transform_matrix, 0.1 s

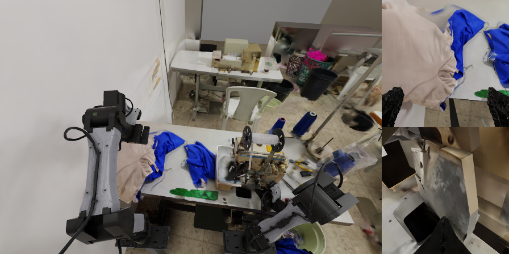R 209 -295 36, 73 56 -39, 58 -81 -8, 0. L 276 265 324, 49 2 -87, -1 -100 -3, 94. Camera -127 30 817, 69 2 -72, 5 -100 2
right matrix: 0.359 0.582 0.729 0.209 0.172 -0.809 0.561 -0.295 0.917 -0.076 -0.391 0.036; gripper: 0.000
left matrix: 0.871 -0.010 0.491 0.276 -0.022 -1.000 0.018 0.265 0.490 -0.026 -0.871 0.324; gripper: 0.094

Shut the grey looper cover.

right matrix: 0.298 0.579 0.759 0.226 0.189 -0.815 0.548 -0.306 0.936 -0.020 -0.352 0.039
left matrix: 0.871 -0.011 0.491 0.276 -0.022 -1.000 0.017 0.265 0.491 -0.026 -0.871 0.324
